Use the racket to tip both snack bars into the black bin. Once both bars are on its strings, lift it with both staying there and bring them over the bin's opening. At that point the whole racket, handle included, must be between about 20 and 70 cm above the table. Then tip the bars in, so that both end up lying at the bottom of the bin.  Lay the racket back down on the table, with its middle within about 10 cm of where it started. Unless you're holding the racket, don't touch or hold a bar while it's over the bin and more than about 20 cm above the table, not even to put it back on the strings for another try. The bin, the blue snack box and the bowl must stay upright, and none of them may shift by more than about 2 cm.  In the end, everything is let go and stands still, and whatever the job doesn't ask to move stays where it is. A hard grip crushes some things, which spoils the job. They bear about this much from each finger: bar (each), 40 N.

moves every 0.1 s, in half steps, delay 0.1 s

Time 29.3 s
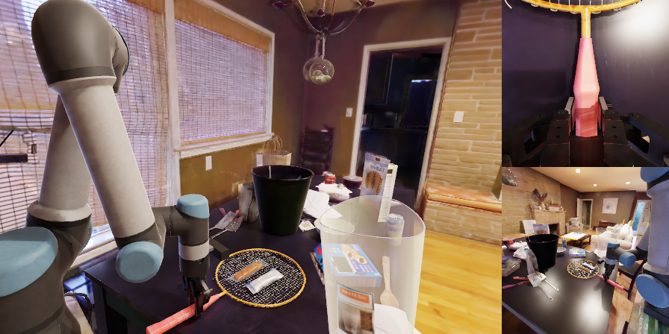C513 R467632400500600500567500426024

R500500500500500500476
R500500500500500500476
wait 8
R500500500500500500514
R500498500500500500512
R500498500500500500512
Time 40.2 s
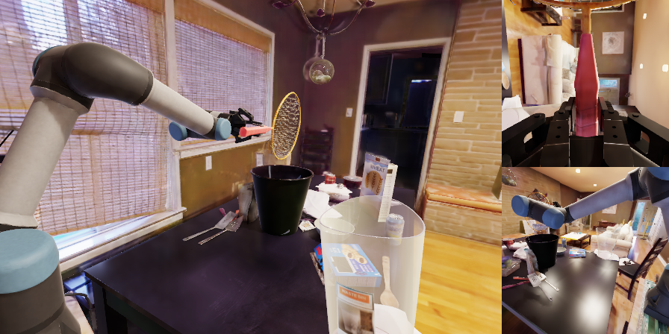C513 R509518483589511456509401495024

hold
hold
hold
hold
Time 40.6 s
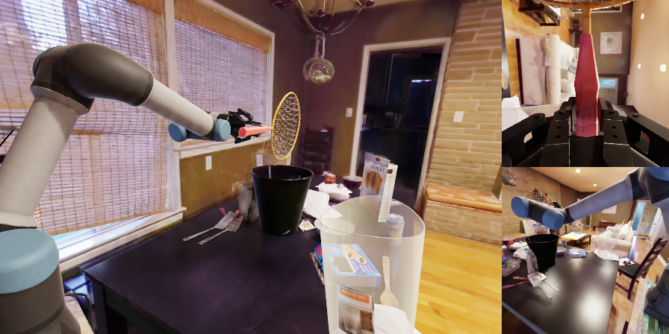C513 R509518483589510456509400495024

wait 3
R497502490503500506490
R492506481505500509490
R478512452515502522490
R465516426522504534490
R448524386532506548490
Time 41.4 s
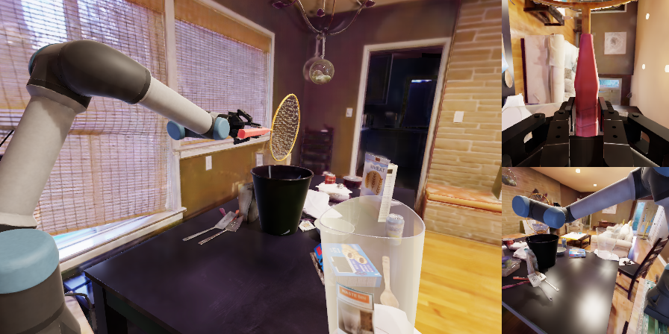C513 R507520481589516457515401492024

R432532355540508562490
R419538331547510573490
R409542316552512580490
R402544308555512584490
